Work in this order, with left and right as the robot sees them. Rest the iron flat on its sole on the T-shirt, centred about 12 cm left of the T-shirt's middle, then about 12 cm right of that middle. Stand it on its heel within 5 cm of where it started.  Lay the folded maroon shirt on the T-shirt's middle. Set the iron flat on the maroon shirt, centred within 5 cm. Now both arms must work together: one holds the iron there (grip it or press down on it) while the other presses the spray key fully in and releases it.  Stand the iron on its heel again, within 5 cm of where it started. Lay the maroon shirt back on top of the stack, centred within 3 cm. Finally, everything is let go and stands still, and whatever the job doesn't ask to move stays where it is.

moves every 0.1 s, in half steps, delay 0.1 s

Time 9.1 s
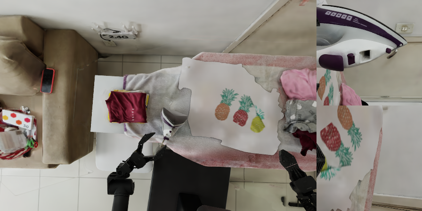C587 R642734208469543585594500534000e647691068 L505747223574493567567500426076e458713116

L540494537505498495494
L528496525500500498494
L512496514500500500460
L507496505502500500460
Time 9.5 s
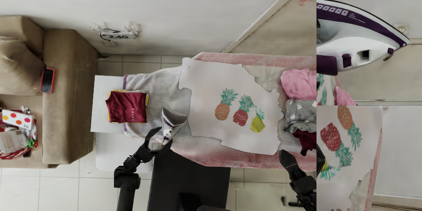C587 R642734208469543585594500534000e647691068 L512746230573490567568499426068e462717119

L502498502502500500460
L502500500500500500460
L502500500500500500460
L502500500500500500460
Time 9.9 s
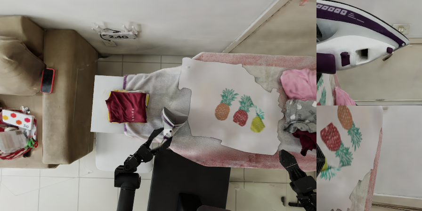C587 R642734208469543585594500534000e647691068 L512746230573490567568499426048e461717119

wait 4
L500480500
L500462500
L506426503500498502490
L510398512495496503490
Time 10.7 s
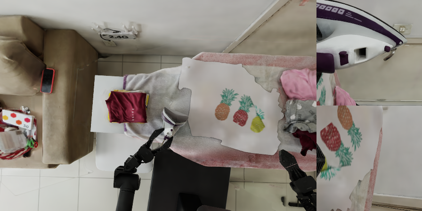C587 R642734208469543585594500534000e647691068 L513744230573493568568498427047e459714117

L536390526485492506490
L558402540472486508490
L580416546464486508490
L591422550460486508490
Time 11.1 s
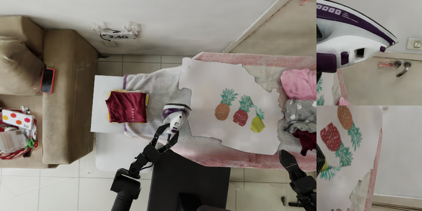C587 R642734208469543585594500534000e647691068 L520731238565513575576487437046e449702116

L595430550460486508490
L597432553463486506490
L592438558463484504490
L589448562463484502490
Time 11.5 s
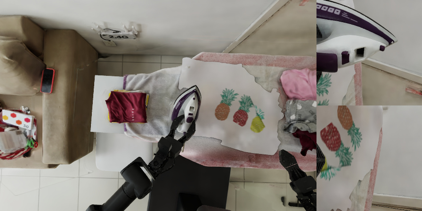C587 R642734208469543585594500534000e647691068 L536726248552545573585471457046e442703139

L583464563459482501490
L579480564453478500490e589540697
L579488562448478497490e613540675
L582490556446478495490e620524654
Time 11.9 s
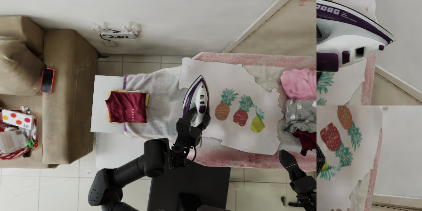C587 R642734208469543585594500534000e647691068 L549725257541567561591462480047e450709173

L567492550453480492490
L548502542455478490490
L531504532459478489490
L525500522464482488490e525472547
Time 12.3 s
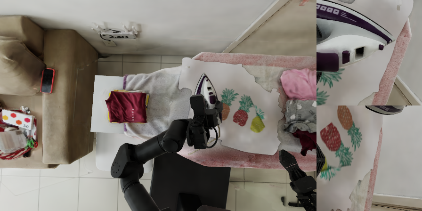C587 R642734208469543585594500534000e647691068 L561728264536585539590457509047e469713195

L512506514465482488490e500466535
L498512512465482488490
L495530505465482488490
L497540506468482487490
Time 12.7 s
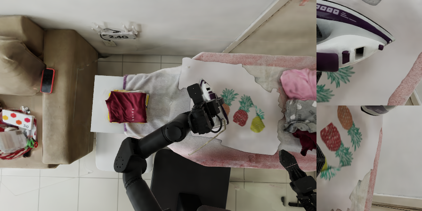C587 R642734208469543585594500534000e647691068 L563732265539590519584456532047e472709200

L499554504479488490490e480488499
L501564504489494492490e470482497
L495548503
L497530504
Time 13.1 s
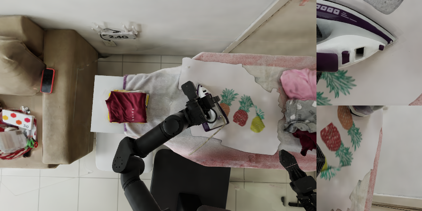C587 R642734208469543585594500534000e647691068 L563744265543590510579457543046e471709200

L497512506500498500521
L495510503498498502521e489488504
L496508501498498500518e489488504
L493502503500498500508
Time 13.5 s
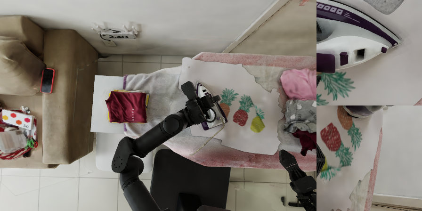C587 R642734208469543585594500534000e647691068 L563746265544589510579456543061e470708200

L496502499
L498502498
hold
hold
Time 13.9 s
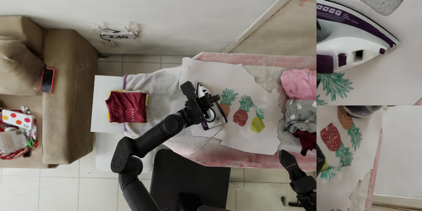C587 R642734208469543585594500534000e647691068 L563747266543589511579456543065e469708200

hold
hold
hold
hold
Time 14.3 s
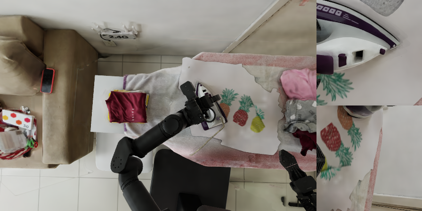C587 R642734208469543585594500534000e647691068 L562747265544589511579456544065e469708200

hold
hold
hold
L502502498492506497500
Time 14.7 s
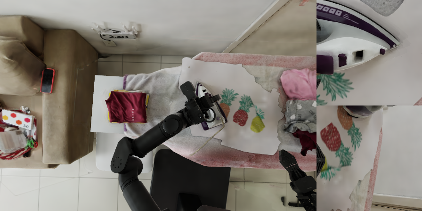C587 R642734208469543585594500534000e647691068 L562747265544589511579456544065e469707200

L504504499485514491500
L501502506487510492492
L498498510491506494492e497474520
L501496504496504497460e495478515
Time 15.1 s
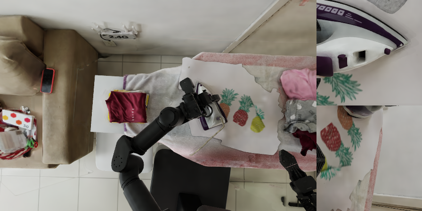C587 R642734208469543585594500534000e647691068 L563747264549587499580456542062e470706202

L494500509500500502460
L500500502500500500460
L500502502500500500460
L500502502500500500460
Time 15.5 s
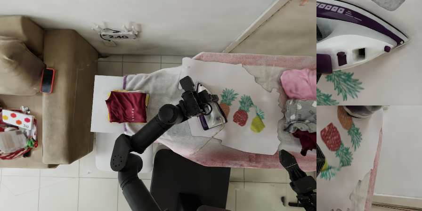C587 R642734208469543585594500534000e647691068 L563747265549587498580456541046e469704203

L500502502500500500460
hold
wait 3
L500484500
L500468500
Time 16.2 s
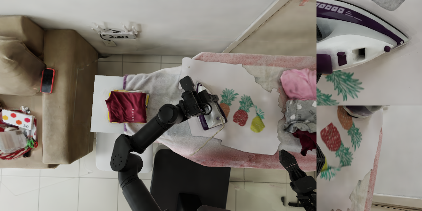C587 R642734208469543585594500534000e647691068 L563747265549587498580456541046e470704203

L514446498
L535426500
L578430495505502495490e533482532
L603450489505502495490e553486537
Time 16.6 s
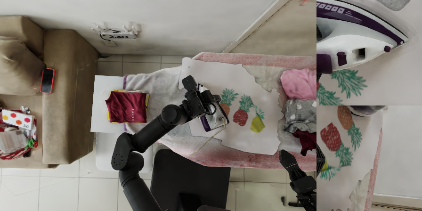C587 R642734208469543585594500534000e647691068 L566741264547588497580459543046e473703206

L623472480505504497490
L633478478503504496490
L637478478
L635478482
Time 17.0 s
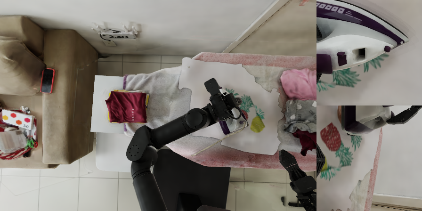C587 R642734208469543585594500534000e647691068 L586738261547588497580458542046e485702211

L631478483e591474527
L629478483e589466523
L599494488
L576508492
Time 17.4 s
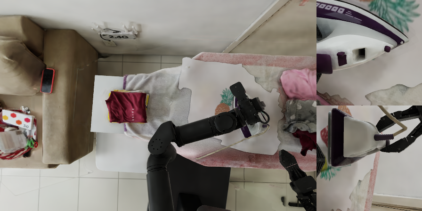C587 R642734208469543585594500534000e647691068 L614738256548588497581458542046e506699216

L543528499
L526534500e508492503
L512530500e495490505
L506518501
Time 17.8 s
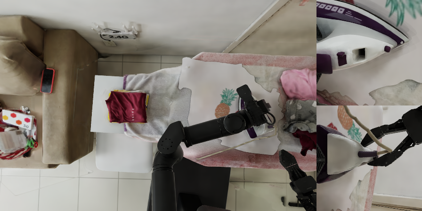C587 R642734208469543585594500534000e647691068 L622746254548588497580457542046e512699216

L503504505502500498521
L499502504502500498521
L500502502502500500518
L498502500500500500508
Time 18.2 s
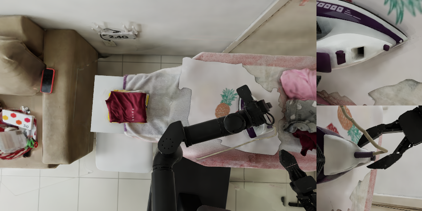C587 R642734208469543585594500534000e647691068 L623747255549587498580456541061e512698216

hold
hold
hold
hold
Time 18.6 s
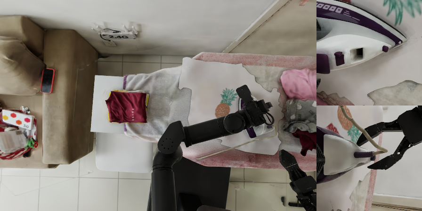C587 R642734208469543585594500534000e647691068 L623747255549587498580456541065e512698216

hold
hold
hold
hold
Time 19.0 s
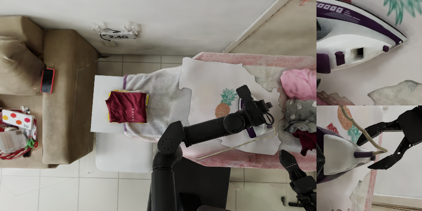C587 R642734208469543585594500534000e647691068 L623747255549587498580456541065e512698216

hold
hold
hold
hold
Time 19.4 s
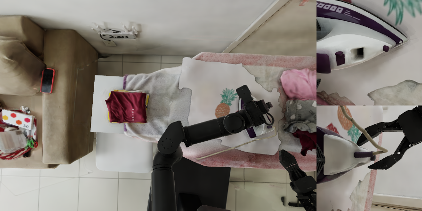C587 R642734208469543585594500534000e647691068 L623747255549587498580456541065e512698216

L500500498
L498498498500500500493
L498500498500500500493
L498500500500500502460
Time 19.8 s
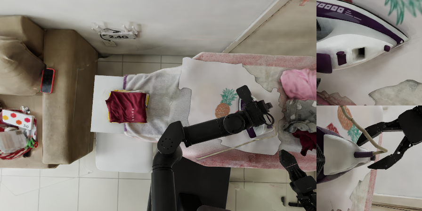C587 R642734208469543585594500534000e647691068 L623747255549587498580456541062e512698216

L500500500500500502460e499490506
L502500502500500500460
L500500502502500500460
L500500500502500500460
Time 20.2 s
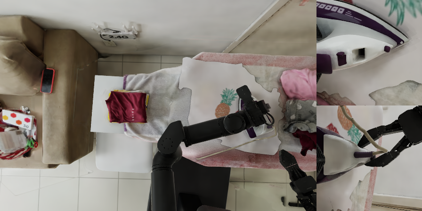C587 R642734208469543585594500534000e647691068 L623747255549587498580456541046e511698216

L500500500500500500460
hold
hold
hold
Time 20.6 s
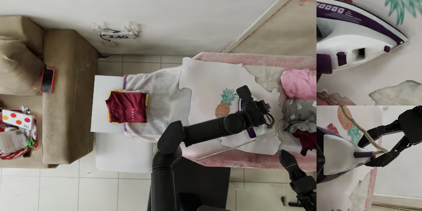C587 R642734208469543585594500534000e647691068 L623747255549587498580456541046e511698217

hold
hold
hold
hold
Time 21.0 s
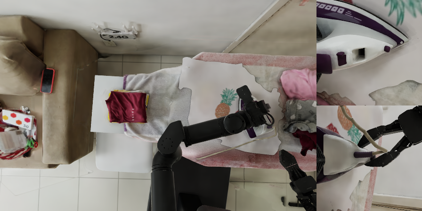C587 R642734208469543585594500534000e647691068 L623747255549587498580456541046e511697217

hold
hold
hold
L500484500
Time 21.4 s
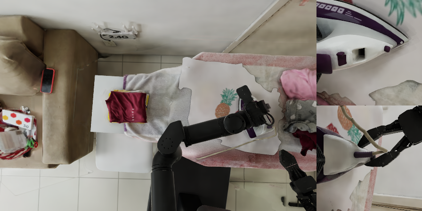C587 R642734208469543585594500534000e647691068 L623747255549587498580456541046e511697217

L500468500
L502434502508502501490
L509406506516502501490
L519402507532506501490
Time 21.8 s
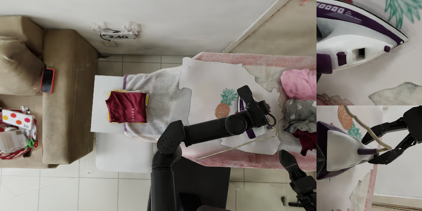C587 R642734208469543585594500534000e647691068 L621741255546589500581458540043e511695218

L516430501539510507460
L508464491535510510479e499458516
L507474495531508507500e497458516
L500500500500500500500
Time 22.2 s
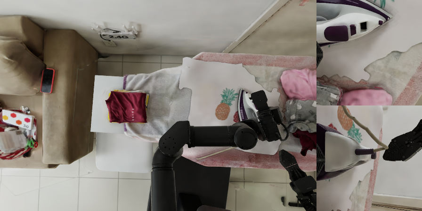C587 R642734208469543585594500534000e647691068 L624728256543588519585453525000e512688221

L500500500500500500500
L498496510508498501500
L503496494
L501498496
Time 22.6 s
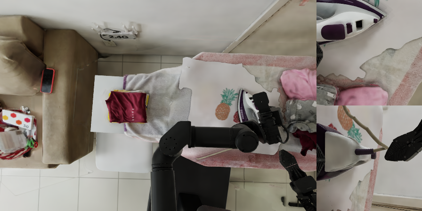C587 R642734208469543585594500534000e647691068 L624728256542588522585453524000e511686222

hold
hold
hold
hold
